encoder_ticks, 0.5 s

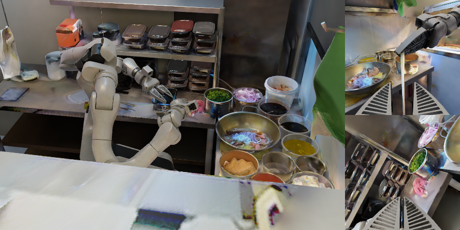R joints -81 -40 12 -137 135 -58 -35, 376 16 254, 36 88 -31, 36 -43 -83, 3. L joints 140 29 -40 -149 -34 4 -46, 295 122 217, 58 -78 -23, -81 -59 -6, 39. Camera 105 -1482 1219, 11 82 -56, 99 -13 0
1127,1595,2185,492,3589,1389,1651,3,3641,2376,1598,348,1658,2088,1519,39

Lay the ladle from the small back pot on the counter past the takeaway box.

1123,1586,2182,483,3602,1397,1648,0,3630,2386,1600,345,1655,2098,1526,40
